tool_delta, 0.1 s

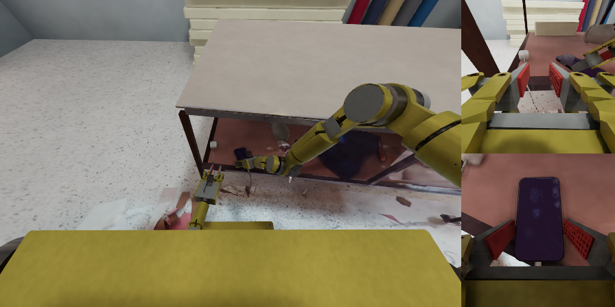R 81 757 466, -18 82 54, 95 0 32, 74. L -74 708 392, 16 31 94, 99 -1 -17, 32. Base. Camera 770, 0 83 56, 100 0 0

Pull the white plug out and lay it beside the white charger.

R500502499500500500459 L500500500500500500502 B500500500
